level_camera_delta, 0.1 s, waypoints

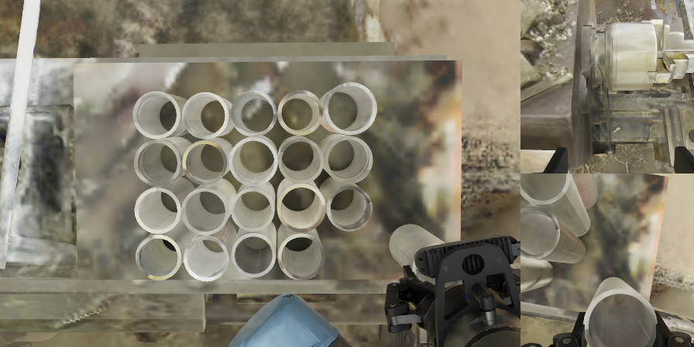R 170 826 -160, -4 98 19, 98 1 18, 53. L -1132 567 -336, 0 88 48, 100 0 0, 88. Camera 1008, -2 100 -7, 100 2 0

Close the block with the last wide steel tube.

R417495507501431500484 L500500500500500500501
